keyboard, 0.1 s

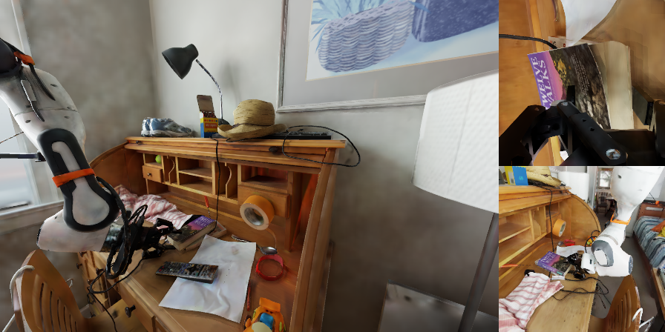R -280 398 551, 72 44 54, -35 90 -27, 58. Camera 435, 0 19 98, 100 -1 0

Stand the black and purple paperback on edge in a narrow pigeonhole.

> x1
